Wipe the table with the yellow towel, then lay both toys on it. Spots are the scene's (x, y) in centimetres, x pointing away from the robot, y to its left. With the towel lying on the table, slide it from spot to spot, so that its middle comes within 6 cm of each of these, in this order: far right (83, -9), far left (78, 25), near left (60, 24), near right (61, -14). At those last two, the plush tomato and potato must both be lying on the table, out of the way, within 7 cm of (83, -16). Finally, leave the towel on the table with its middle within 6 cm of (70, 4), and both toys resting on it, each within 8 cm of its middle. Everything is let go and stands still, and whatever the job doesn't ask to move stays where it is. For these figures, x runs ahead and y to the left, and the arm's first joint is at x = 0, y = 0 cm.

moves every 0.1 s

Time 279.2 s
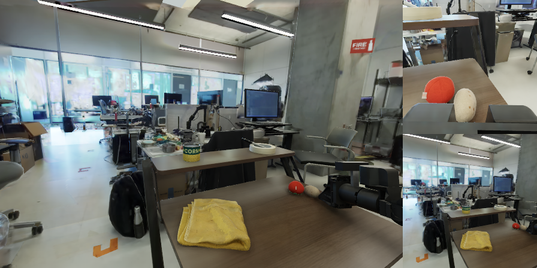C511 R612585397486522597599502514008

R489492506507495499500
R490491506506496499500
R490491505505496499500
R490491505505496499500
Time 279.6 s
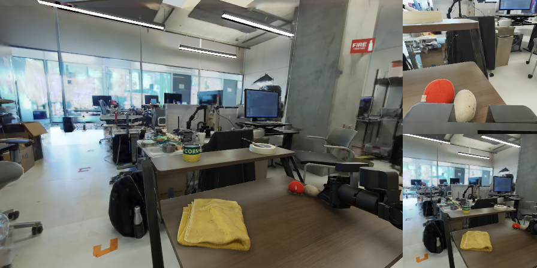C511 R612585399486518597599502514008

R491493504504496498500
R491494503503496498500
R491495502502496498500
R492496502502496498500
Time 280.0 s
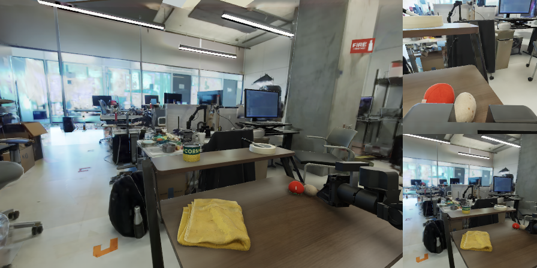C511 R612583400486515598599502514008

R491495502501496498500
R492495502501496498500
R491497501500496498500
R492500499499496497500
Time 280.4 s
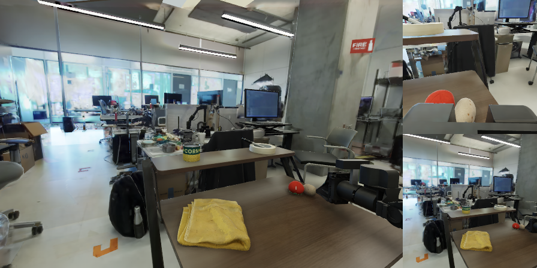C511 R612581401486512598599502514008

R492504498498496497500
R492506497497496497500
R492505497497496497500
R492505496497496497500
R494504495497496497500
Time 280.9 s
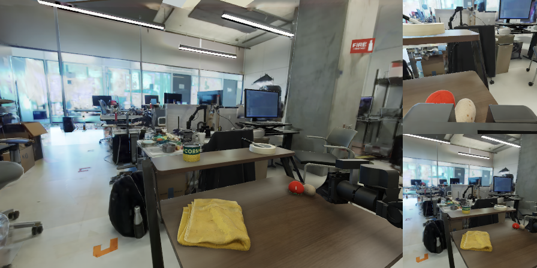C511 R612582400485513598599501515008

R495502495497497498500
R495488498
R495475501
R495472501
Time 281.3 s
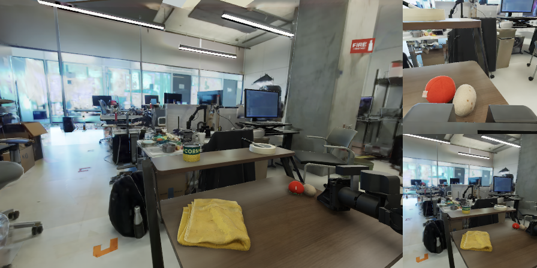C511 R612586398485516597599500515008

R495469502
R495464501500498500500
R496458499497498499500
R496453498495498499500
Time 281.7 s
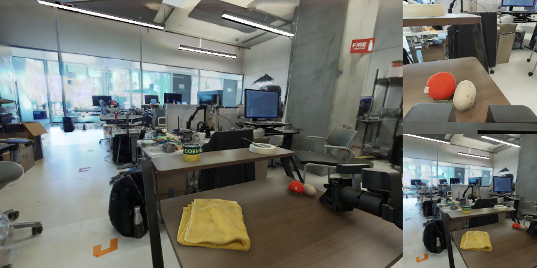C511 R612586395485523596599500515008

R496448497495498499500
R496450496496498499540
R496458495496498499540
R497467494496498499534
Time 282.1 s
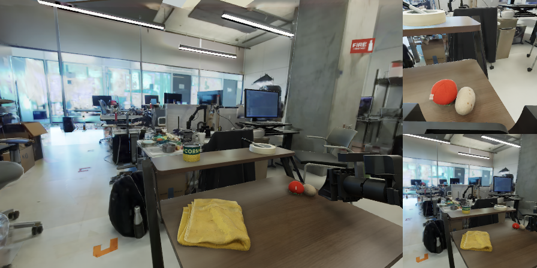C511 R613578394485528595599500515048

R497476492495498499512
R497480491495498499500
R497477492495498499500
R497472494497498499500
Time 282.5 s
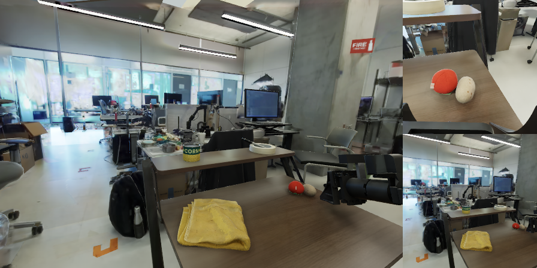C511 R613581389486536592599500515054

R496467498
R495464502
R495465504503498501500
R495467504502498501500
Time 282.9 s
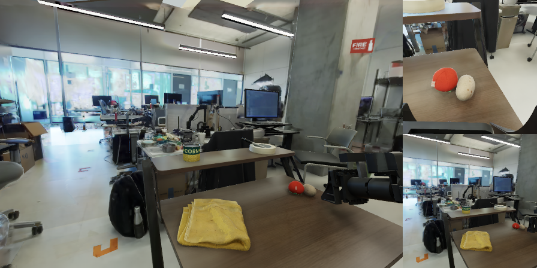C511 R614580389486537592599500515054

R495469503502498500500
R495469503502498500500
R495469504503498501500
R496474504503498501500
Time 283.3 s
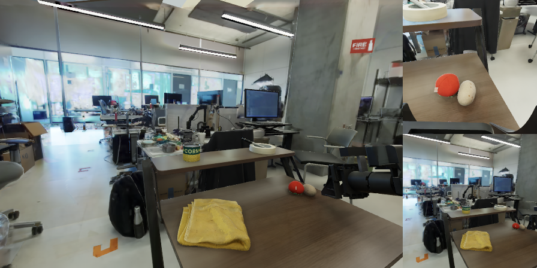C511 R613574389485536592599500516054

R497486502
hold
R500511497
R500512497
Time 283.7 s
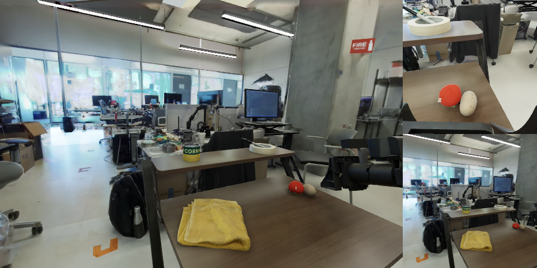C511 R612569390483534593598500518054

R500511498
R500511498
R500510498
R500509499
R500509499
R500509499
R500509499
R500508499
R500508499
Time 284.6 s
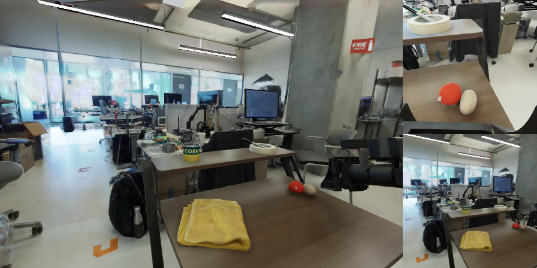C511 R612570390483534592598500518054

R500507499
R500505499
hold
R500498501
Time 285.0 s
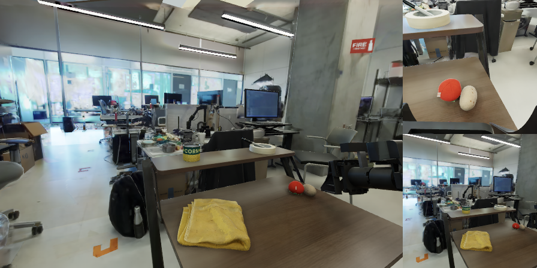C511 R612572390483536592598500518054

R500497501
R500497501
R480483495501497500491
R461469489502494500491
R450468484502492500495
R446463482503491501505
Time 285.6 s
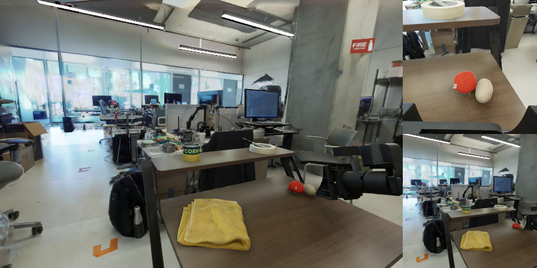C511 R602576384478539589597500524045

R450453486506492501500
R470448496507496502500
R475450499508497503500
R473454497508496503500
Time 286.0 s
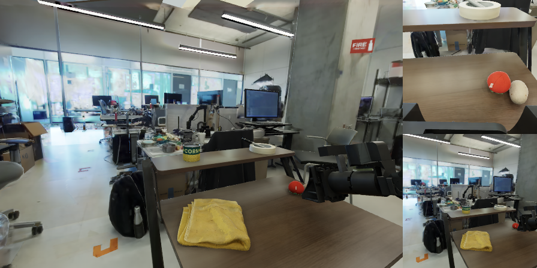C511 R588574379471540587595500532044

R468459493508495503500
R474460496508496503500
R465458495509495504500
R461455495510494504500
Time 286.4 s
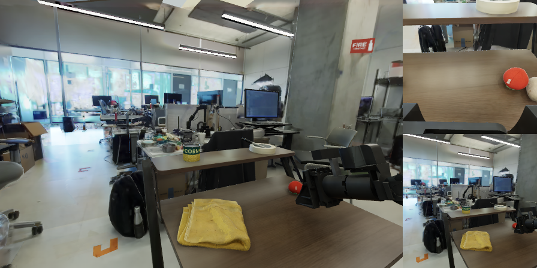C511 R580576374466542584593500537044

R458455494511494505500
R468455498510496505500
R467456497510495505500
R466457497510495505500
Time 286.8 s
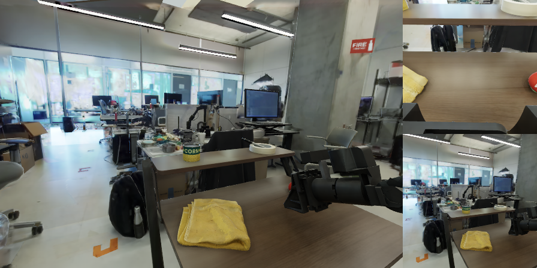C511 R570576370461541582590500543044

R462458495510495505500
R468459498510496505500
R465460497510495505500
R462461496510495506500
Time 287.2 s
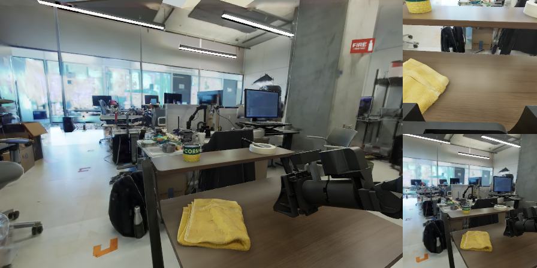C511 R558575364455540580587500549044

R460462496509495506500
R467463500509496506500
R464465500509495506500
R463471497508495506500
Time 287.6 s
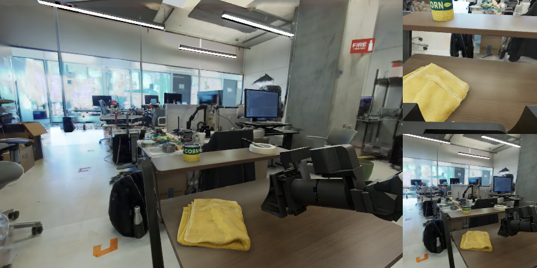C511 R548571361449536578584500555044

R460477494507494505500
R468485495506495504500
R467495491504495503500
R468501489503495502500
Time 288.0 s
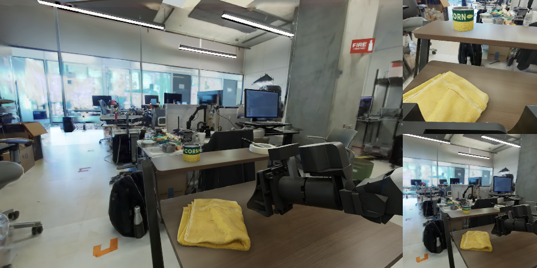C511 R537569357443533576580500560044

R469502490503495502500
R475499493503496502500
R479497494503497502500
R483497497503498502500
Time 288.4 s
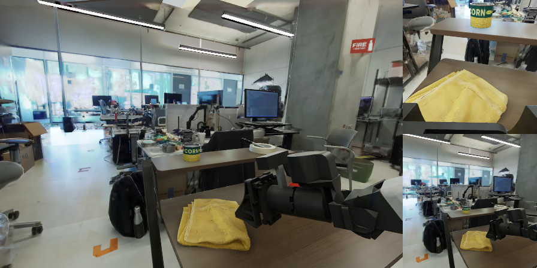C511 R529572353440532573577500563044

R486497498503498502500
R487498499502498502500
R489497499502499502500
R489496499502499502500
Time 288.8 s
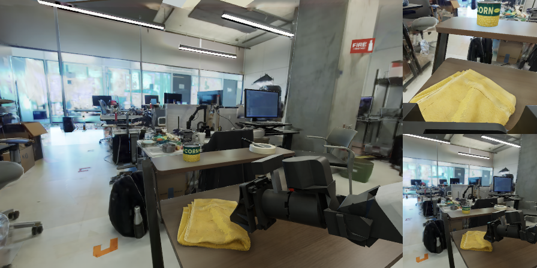C511 R526574352438531572576500565044

R489496498502499502500
R489496498502499502500
R490496499502499502500
R492495500
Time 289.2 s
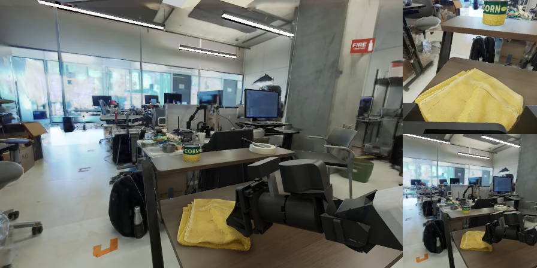C511 R523575350437531571575500566044

R495494502
R497492503
R497492504
R497492504
R497492504
